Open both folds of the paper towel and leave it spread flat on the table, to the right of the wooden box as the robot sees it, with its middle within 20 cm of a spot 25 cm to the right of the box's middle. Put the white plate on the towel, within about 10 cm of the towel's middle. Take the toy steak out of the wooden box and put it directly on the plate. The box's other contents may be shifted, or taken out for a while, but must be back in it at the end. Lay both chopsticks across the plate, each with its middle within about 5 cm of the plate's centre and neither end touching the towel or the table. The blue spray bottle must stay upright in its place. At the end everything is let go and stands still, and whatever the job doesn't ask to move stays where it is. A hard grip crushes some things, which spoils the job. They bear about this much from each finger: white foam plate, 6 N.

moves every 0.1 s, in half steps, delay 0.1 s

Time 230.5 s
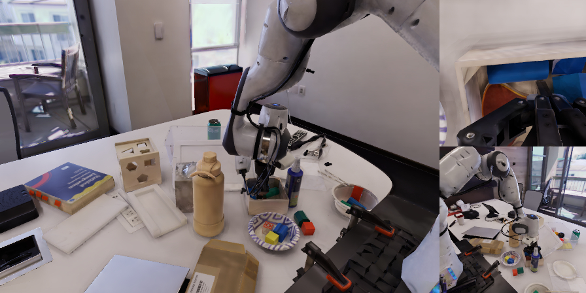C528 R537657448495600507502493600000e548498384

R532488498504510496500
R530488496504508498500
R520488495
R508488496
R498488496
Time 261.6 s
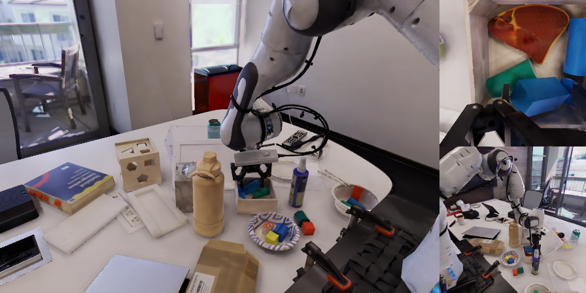C528 R531651454513599497401513497068e550498386

R494488498
R496490500
R498492500
R498496500
R498502500
R498506500
R498510500
R498512500
R498514500
R498514500
R496512502
R496512502
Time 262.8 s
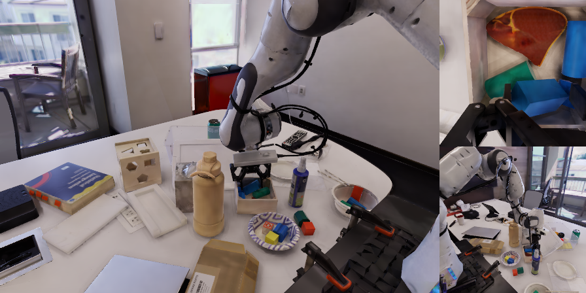C528 R531652454513599497401513497066e550498386

R496510502
R494510502
R494508504
R492506506
R494504508
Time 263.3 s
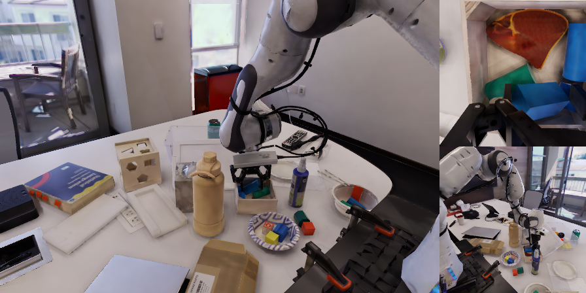C528 R531652453513599496401513497066e550498386

R494502506
R494502506
R496502506
R498502504
R500502504
hold
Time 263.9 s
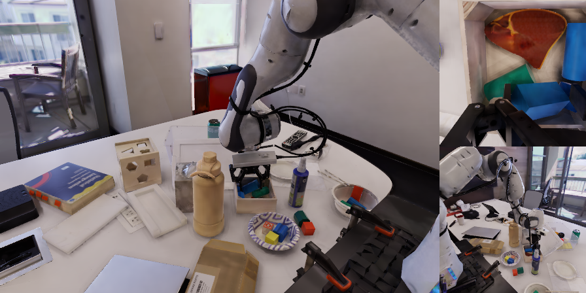C528 R530652454513599496401513497066e550499387

hold
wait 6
R502502500500500500505
R502502500500500500505
R502494500
R502484496498500502500
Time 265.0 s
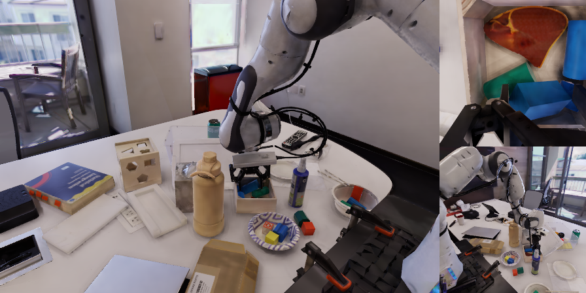C528 R530653455513599497401513498071e550499387

R500462494498500504500
R500444492498500506500
R501428488498510508468
R503416480497520510468
R508418471499546512471
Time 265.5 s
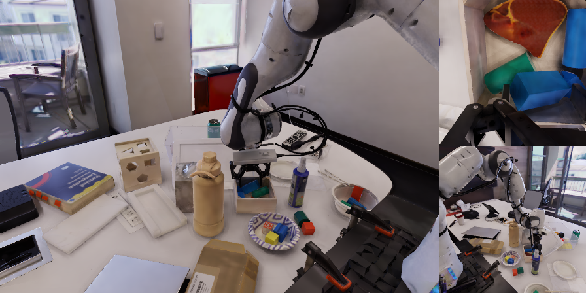C528 R530650458511599499401511500064e551498387

R510426465499568512480
R514438463501590510490
R516448465502602508500
R520456467502610506500
R518460467504614506500
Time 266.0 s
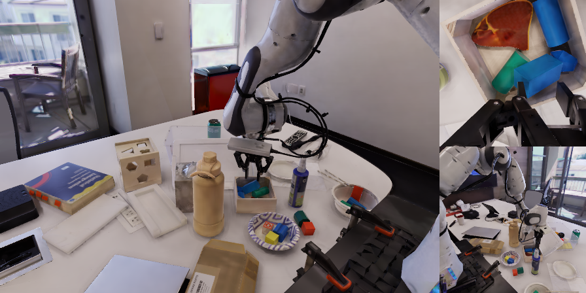C528 R532643458503600498411504545039e553492385

R516464467502616504500
R516466467502616504500
R514472467500616502500
R514476469500618502500
R514482471498618502500
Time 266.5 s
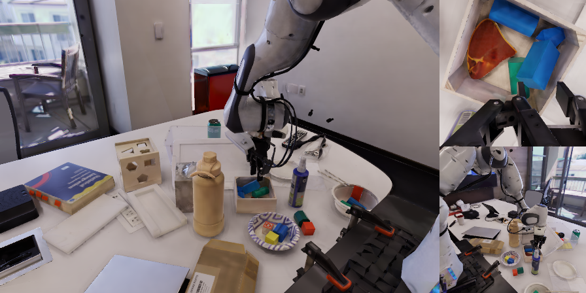C528 R535641458501600501464499593039e550491382

R516490471496618502500
R514494471496608502500
R513496473494598502500
R507494474494576502500
R503490476494558502500
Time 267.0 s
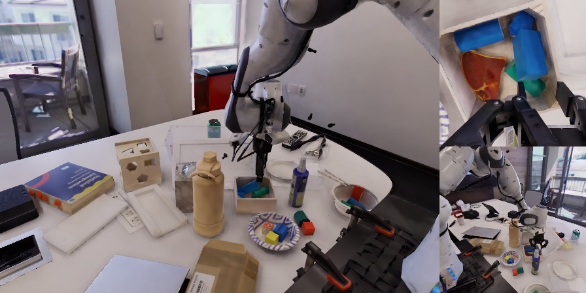C528 R538642457501600502530498595039e546492378

R497488476494536502500
R493484478494522502500
R491484478494512504500
R489484479494508504500
R491484478494506504500
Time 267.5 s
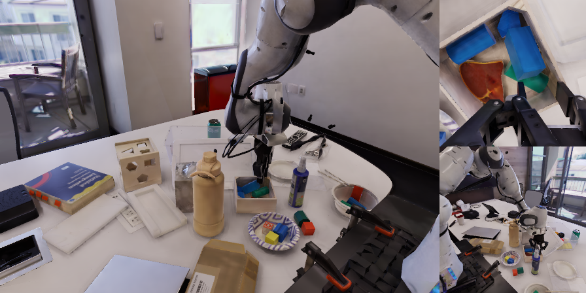C528 R539643457502600502547497588039e544493377

R491484478494504504500
R491484482496504502500
R493486486
R495488488
R499490490
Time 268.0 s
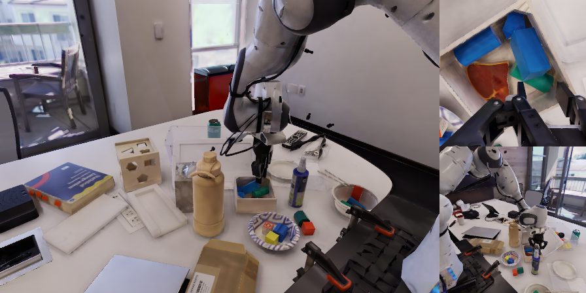C528 R538642455501600500549499587039e543493376

R504492494
R504494496
R502496498
hold
hold
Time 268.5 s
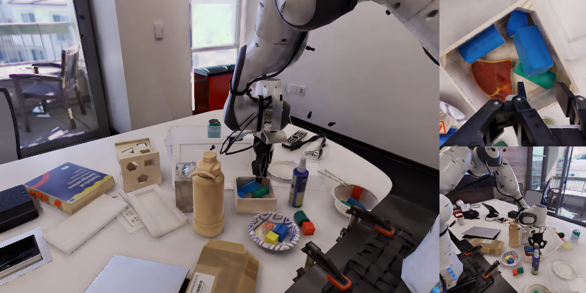C528 R538641454501600500550500587039e544491375

hold
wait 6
R498506502500502500509
R496508502500504500509
R492512502500510500507
R488516503500516500500
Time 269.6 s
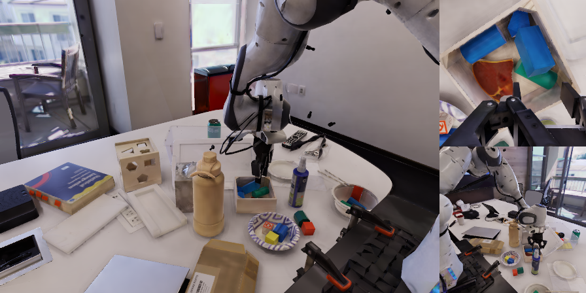C528 R538641454500600500550500587049e544491375

R488518503500518500500
R488520505500518500500
R490518509500512500500
R493518510502508500500
R493518512502506500500
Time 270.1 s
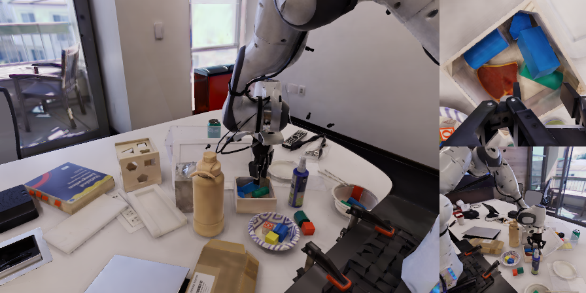C528 R537641453500600499556501583048e543491375

R493520512
R493526512
R495530512
R495536512
R497538514
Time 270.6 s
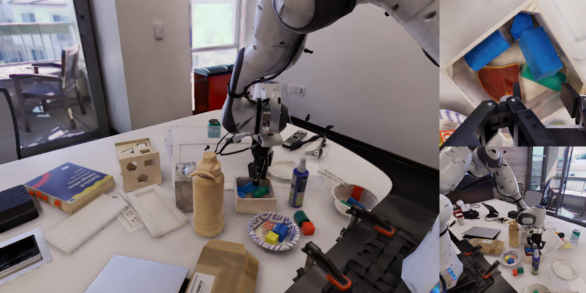C528 R536643452500600499557501582048e543493375

R497540516
R497540520
R497540520
R497540522
R497536522
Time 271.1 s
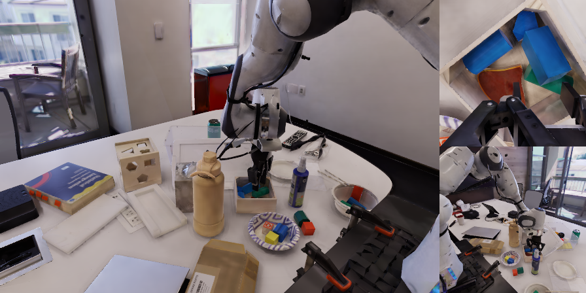C528 R536647451500600497558502582048e542496376

R497530520
R497524520
R497520520
R497516520
R497516520
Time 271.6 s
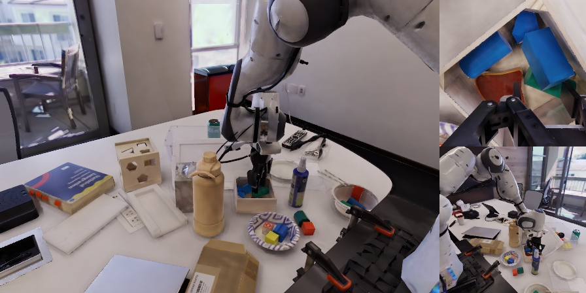C528 R536650452500600497558502582048e542498377

R497516518
R499516516
R501512510
R500506506
hold
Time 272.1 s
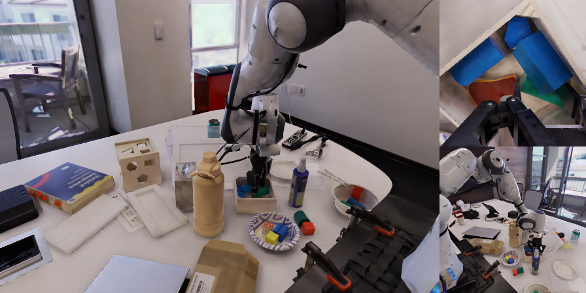C528 R536652454500600500559500581048e541500378

hold
R498496498
R498496498
R498496498
R498496498
R498496498
R498496498
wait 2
R500490498
R500484498
R502468496
R504454494
R508440492498492500500
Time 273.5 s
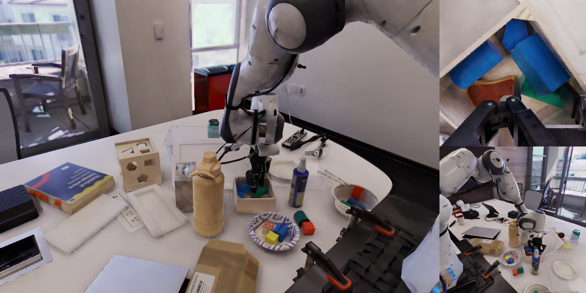C528 R535651455500600501558500581048e542499378

R513432487498484498500
R513438485496462496526
R511446481496444494526
R507464480496422494523
R505478480496408494514
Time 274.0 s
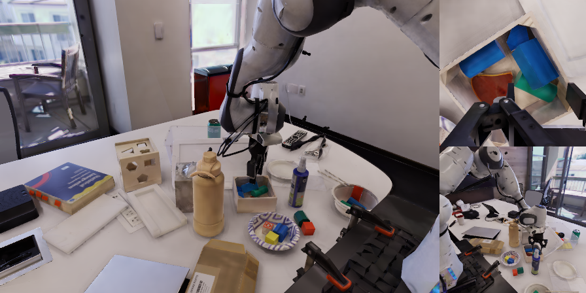C528 R533642457498600502541499591064e544493377

R503488482496398496505
R503492486496394496500
R504494492498392496500
R504494494498392498500
R502498494498392498500
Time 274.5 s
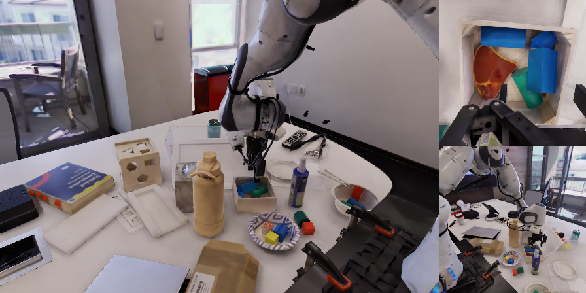C528 R531641456499600501477499597074e547491379

R500500494498392498500
R502504496498392498500
R502508496498392498500
R502512498498392498500
R502514500498390498500
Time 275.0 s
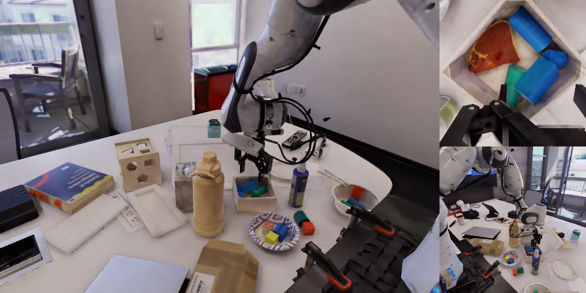C528 R529641456499600499420499560074e553489383

R502514500498400498500
R502514500498408498500
R504512498498430498500
R506512498500446496500
R510512495500468496500
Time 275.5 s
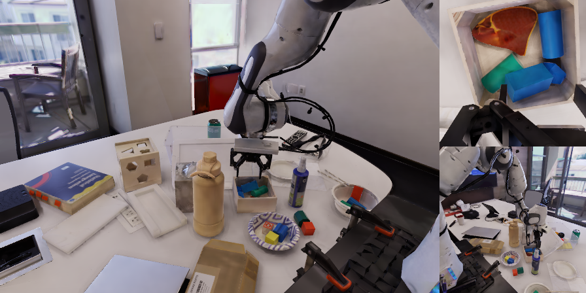C528 R527642457498600498400498507074e558490388

R510512493500482496500
R512512493500492496500
R514512493500496496500
R514512495
R516512493
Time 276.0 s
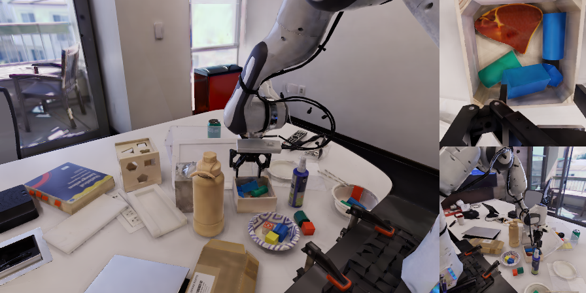C528 R527642457498600498400498497074e558490388

R514512493
R512512493
R508508494
R504504496
hold
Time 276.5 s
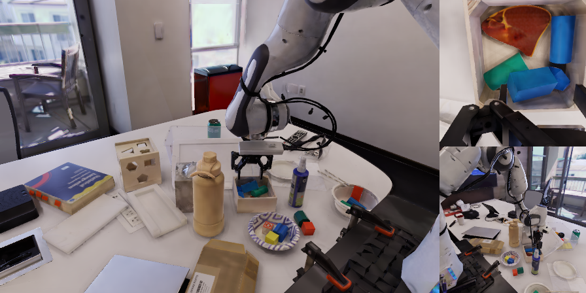C528 R529644456500600498400500495074e559491389

hold
hold
hold
hold
hold
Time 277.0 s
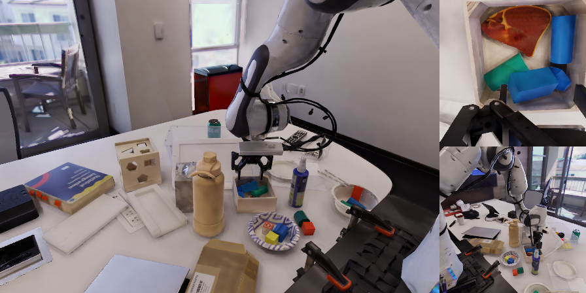C528 R529644456500600498400500496074e559491389

R500500498
R500504498500498500500
R500510498
R502518498500496500500
R502524500
R502530500
R502532502
R500532506
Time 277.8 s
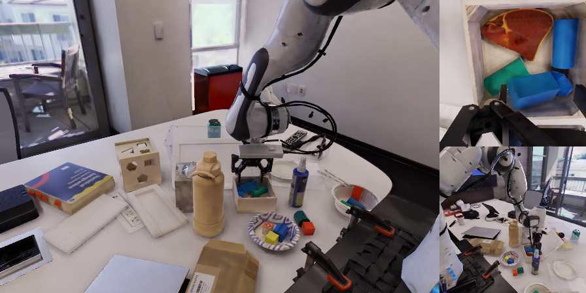C528 R529647455500600498400500496074e558492390

R498532508
R497532510
R495528514
R495524514
R495518516500498500500
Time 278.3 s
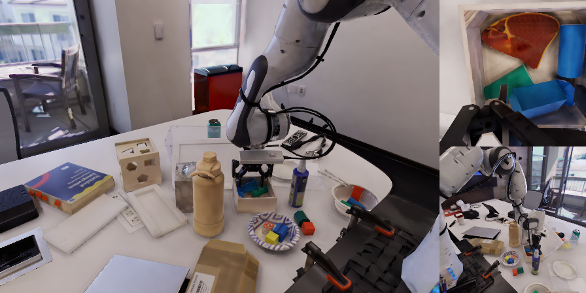C528 R530650454501600498400501495074e557495390

R495514514
R495510514500498496500
R497510514500498492500
R499510512499498488500
R501510510497498486500
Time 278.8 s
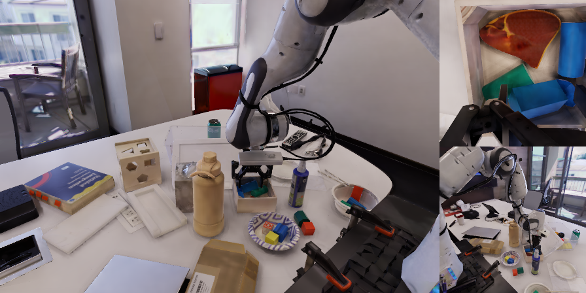C528 R529651455502600499400501495074e557496391

R501510510497498484500
R501510510497498484500
R501508510497498486500
R501508510497498488500
R501508510498498492500
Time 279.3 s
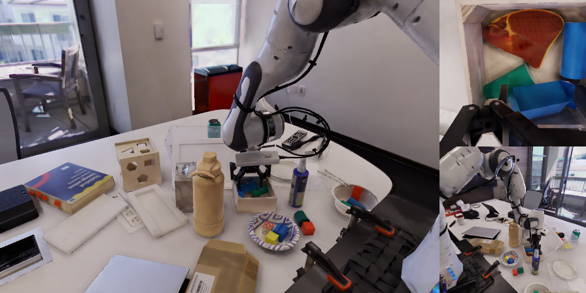C528 R529652455509600498401508494074e553498388

R503506510498500494500
R503506510498500494500
R503504510
R498504508
R496504504
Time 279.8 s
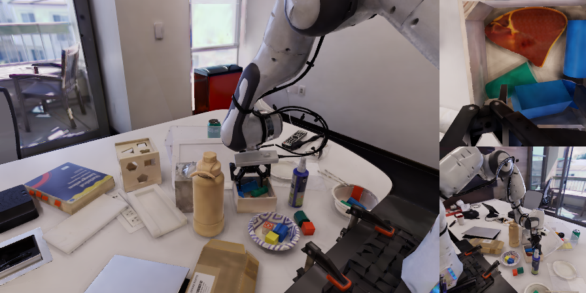C528 R530652456511599498401510494074e552499388

R498504502
hold
hold
hold
hold
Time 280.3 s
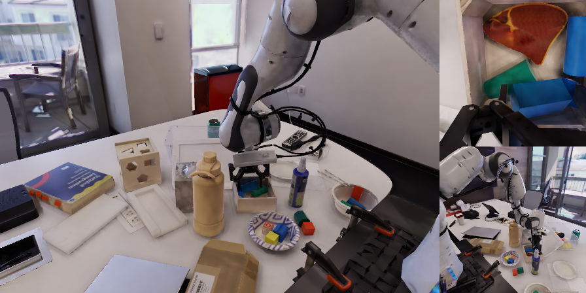C528 R530653456512599498401512494074e551500388

hold
hold
hold
hold
hold
R500498498500500502492
R500498498500500502492
R500498498500500502494
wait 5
R498498498
R498498498
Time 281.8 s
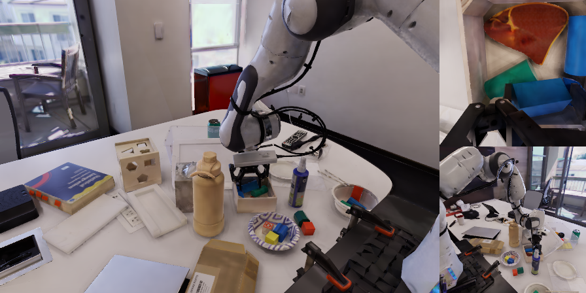C528 R530653456512599498401512494066e551500388

R498498498500500500486
R500498498500498500486
R500498498500498500489
R500498498500498500489
R500498498500498500489
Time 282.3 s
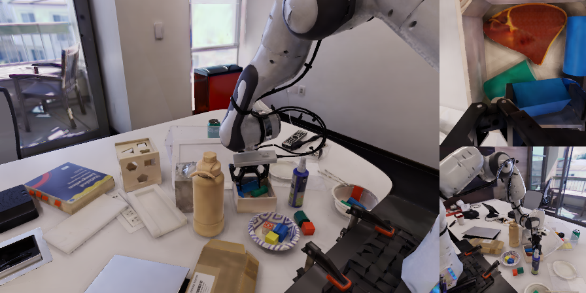C528 R530653456511599498401511494063e551500388

hold
hold
hold
hold
hold
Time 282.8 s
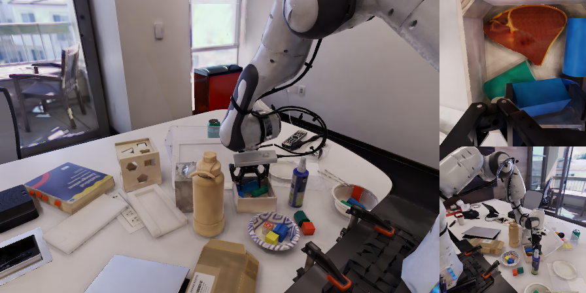C528 R530653456511599497401511493063e551499388

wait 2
R500498500
R502494498
R502488496
R504484494
R504482494
R504476494
R504474492
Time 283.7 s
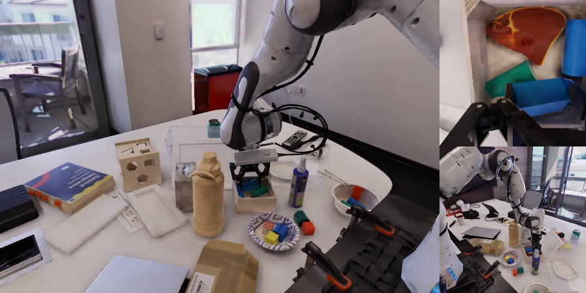C528 R530651456511599497401511493063e552497387

R504470492
R506468492
R506472494
R508476496
R508484496
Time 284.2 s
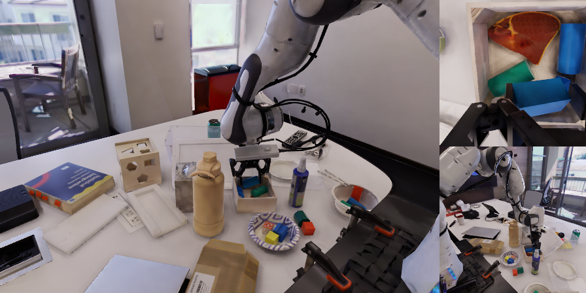C528 R529646455510599498401510493063e553494386

R508490498
R508496498
R508498500
R506498502
R506498502
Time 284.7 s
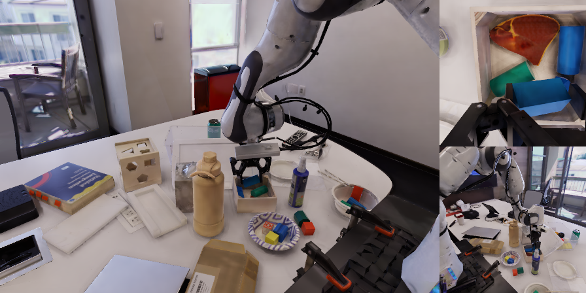C528 R530645454510599498401510493063e553492385

R504498502
hold
hold
hold
hold
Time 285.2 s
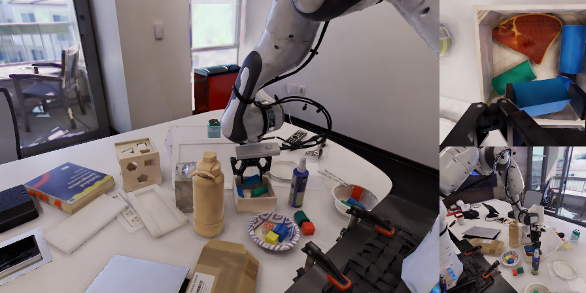C528 R530645454511599498401511493063e552492385

hold
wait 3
R498492502
R498484502
R500466502
R500450502498502500490
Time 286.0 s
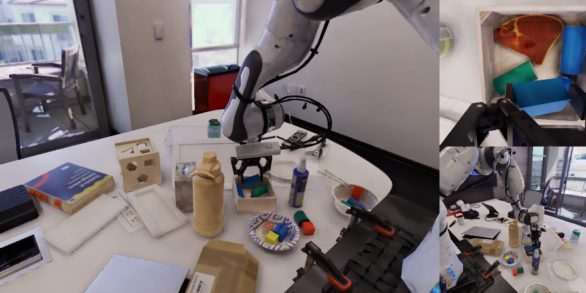C528 R531644454511599498401511493063e553491385

R514440505486504505490
R526436505474504509490
R553448515453504517490
R568462528437506528490
R584484537432506536490
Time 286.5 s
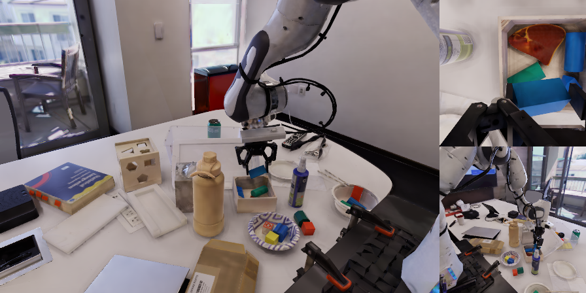C528 R536634454511598482401510493063e560487387

R593504545434508542490
R596532541448506543490
R592554535458506542490
R572574526470504536490
R553582521478504531490
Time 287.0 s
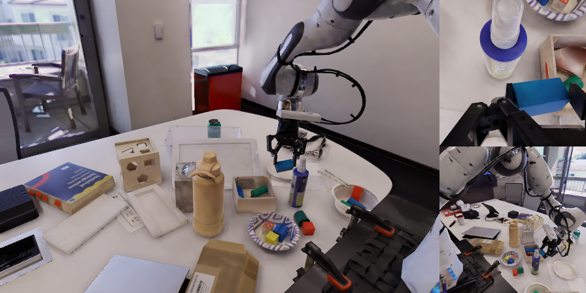C528 R560631458491585448401488498063e580496402

R523594519487502525490
R503602516493502518490
R487600515497502514490
R481594513499502510490
R479578515501502510490
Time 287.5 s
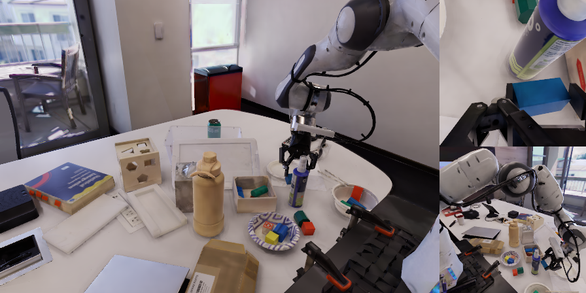C528 R569644458484579440402480500063e588510408

R481562517501502510490
R483546517503504510490
R485536517502504508490
R485526515502504508490
R487522513502504508490
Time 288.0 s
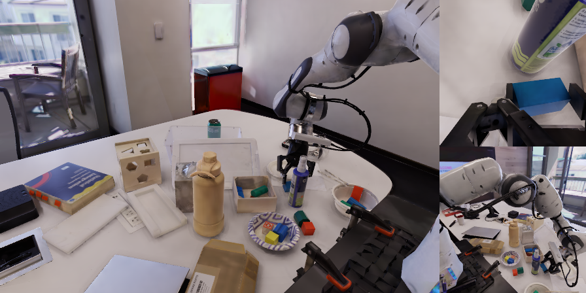C528 R568652458484578440402479499063e588518409

R487520511500504508490
R486520509500504508490
R486520509500504508514
R488520509500504508510
R490518507500504508510
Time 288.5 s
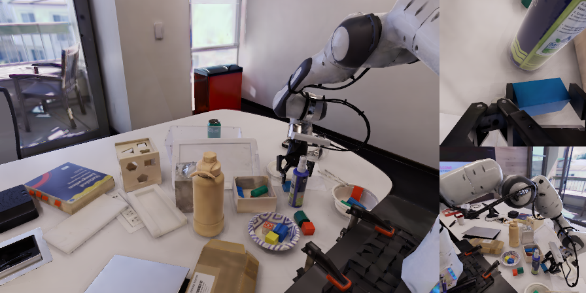C528 R567652459483578440402478500071e588519410

R492514504500502506500
R496508502
R496502502
hold
R498496500
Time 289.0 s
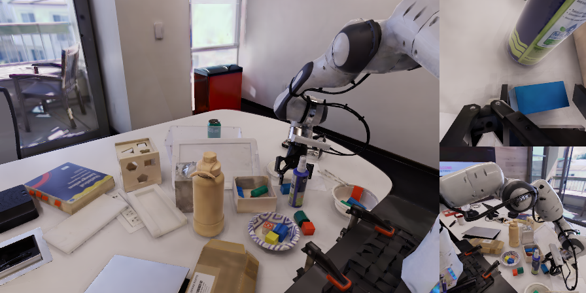C528 R567655460480578441403476501073e589522410

R500496498
R502498498
R502498496
R502498496
R502498498
R502498498
R502498498
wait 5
R502498498
R502498498
R502498498
R502498498
hold
R502492502
R504484504
R505466514
